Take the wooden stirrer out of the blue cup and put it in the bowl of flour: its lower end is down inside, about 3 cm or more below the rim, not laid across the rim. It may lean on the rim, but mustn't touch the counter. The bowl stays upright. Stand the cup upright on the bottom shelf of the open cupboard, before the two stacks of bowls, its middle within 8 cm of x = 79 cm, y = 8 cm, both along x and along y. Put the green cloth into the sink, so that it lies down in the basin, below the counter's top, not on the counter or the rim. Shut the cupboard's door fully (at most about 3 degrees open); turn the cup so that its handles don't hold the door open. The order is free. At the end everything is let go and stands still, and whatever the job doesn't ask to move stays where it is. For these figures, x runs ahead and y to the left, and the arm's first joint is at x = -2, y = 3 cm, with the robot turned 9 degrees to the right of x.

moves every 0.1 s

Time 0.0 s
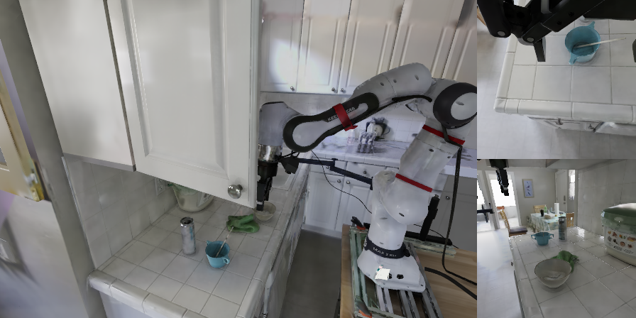C521 R522614427493599486469485406089e644521426

R496505504500508499500
R491510509500516499500
R487515513501522498492
R483518516501526498492
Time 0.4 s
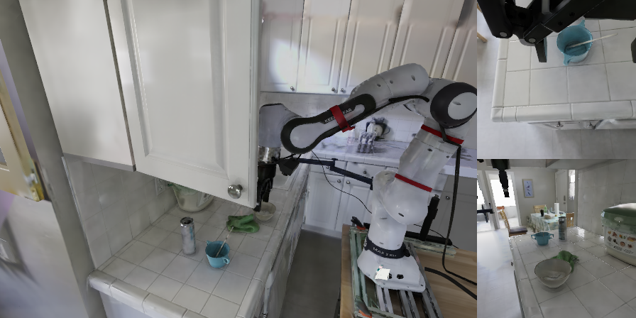C521 R521616429493599486459485410087e642521427

R482519517502527498491
R481518517502527498500
R481517517502527498493
R480516517502527498500
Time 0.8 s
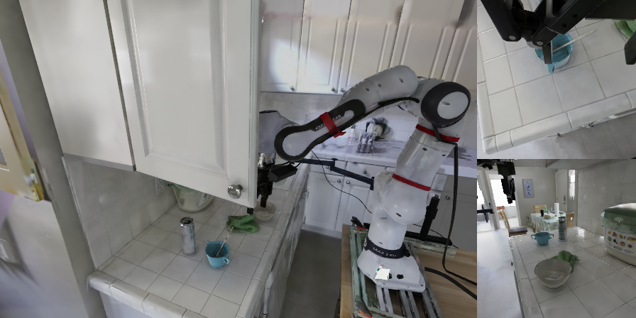C521 R517622434492599489433486427075e636521427

R479515517502528498494
R478514517502528498500
R477514517502528498494
R477514516502527498500
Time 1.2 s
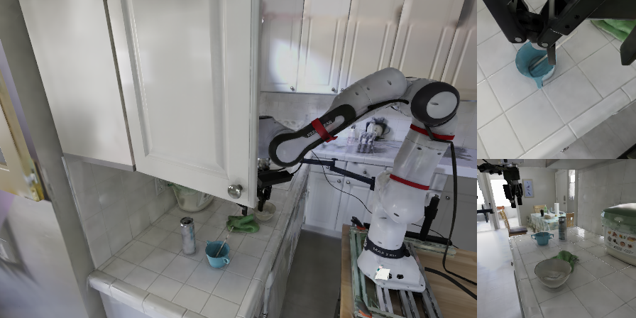C521 R513628438492599492415489448068e630521428

R477514516502527497493
R476514516502527497500
R476514517501528498492
R475514517501528498500
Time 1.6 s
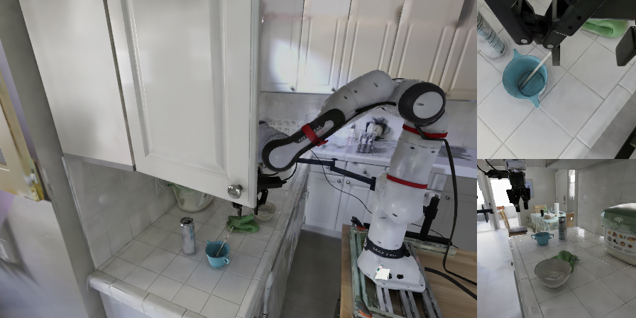C521 R510632442493600494405492469062e625522430

R476515517501527498493
R476515516501527498500
R476515516502527498492
R476515516502528498500
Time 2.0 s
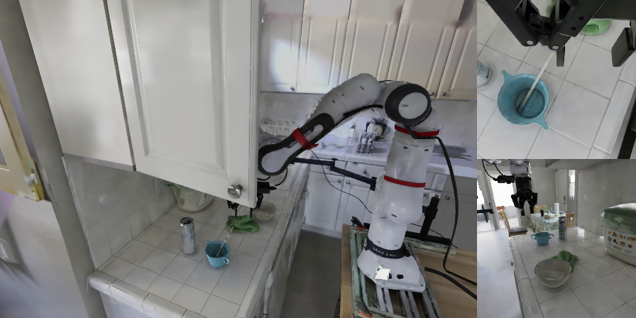C521 R506637447495600496400495496054e618523433

R476515516501528498494
R475515516501528498500
R475515517501527498494
R475515518501527498500
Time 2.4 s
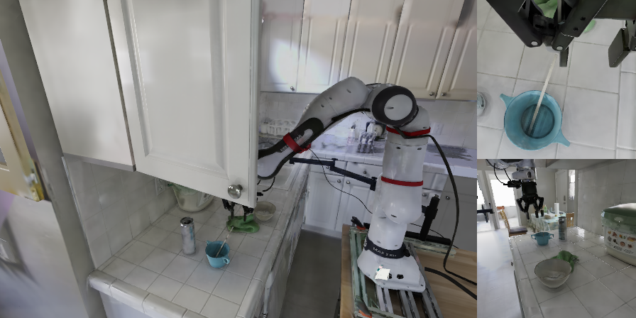C521 R501642451497600498404498527045e610526436

R477515518501526498492
R479513517501523498500
R481511515502520499500
R485506511502514499500
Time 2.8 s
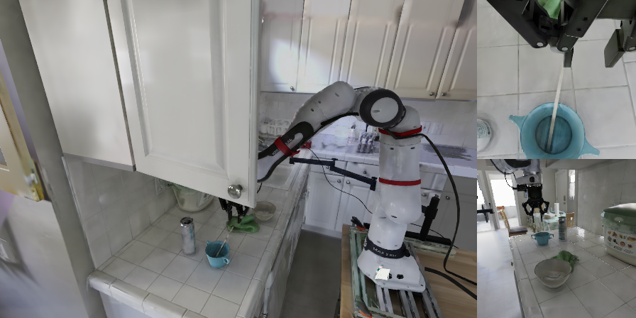C521 R497647455499600499412500547040e604528439

R486504509501511499500
R487503508501510499500
R488503509501511499500
R489504509502511499500
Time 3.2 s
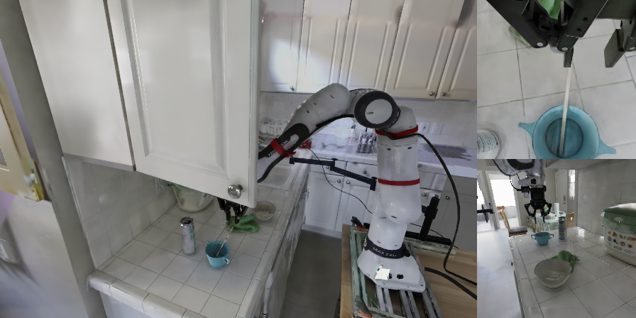C521 R495649457499600498417500556040e602530440

R489504509502511499500
R490503507502509499500
R491501505501506499500
R493499504501504499500
